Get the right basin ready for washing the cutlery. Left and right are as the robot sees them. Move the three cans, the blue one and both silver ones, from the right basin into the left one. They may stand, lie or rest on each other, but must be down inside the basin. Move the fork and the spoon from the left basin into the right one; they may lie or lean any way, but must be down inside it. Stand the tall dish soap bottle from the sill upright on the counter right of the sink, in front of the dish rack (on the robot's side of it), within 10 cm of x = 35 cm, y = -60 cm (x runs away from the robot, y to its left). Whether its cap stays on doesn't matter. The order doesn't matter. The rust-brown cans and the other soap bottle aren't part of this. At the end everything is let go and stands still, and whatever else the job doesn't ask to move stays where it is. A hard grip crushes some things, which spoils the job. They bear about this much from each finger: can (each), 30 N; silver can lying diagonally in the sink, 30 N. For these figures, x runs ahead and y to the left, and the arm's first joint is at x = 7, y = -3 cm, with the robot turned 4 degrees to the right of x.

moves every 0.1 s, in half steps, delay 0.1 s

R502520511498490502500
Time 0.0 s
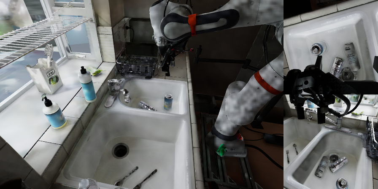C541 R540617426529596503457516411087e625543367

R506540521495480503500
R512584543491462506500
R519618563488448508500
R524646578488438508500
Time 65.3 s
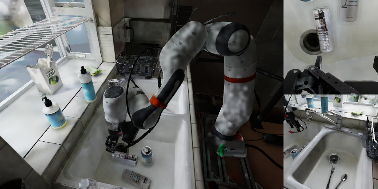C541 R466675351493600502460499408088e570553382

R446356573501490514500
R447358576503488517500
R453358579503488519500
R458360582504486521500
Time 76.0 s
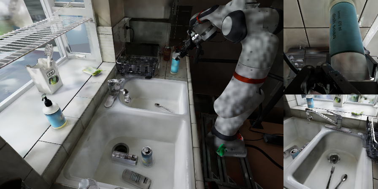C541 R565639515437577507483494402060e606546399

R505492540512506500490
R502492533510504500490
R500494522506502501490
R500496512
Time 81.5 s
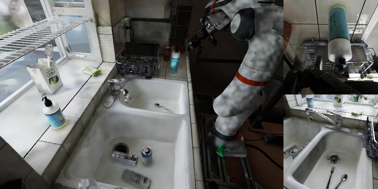C541 R583620517437576512480499402088e612544392

hold
hold
hold
hold
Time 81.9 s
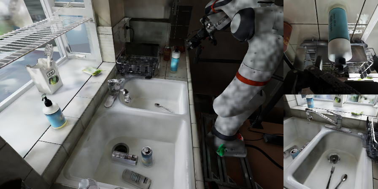C541 R583620517437576512480499402088e612544392

done
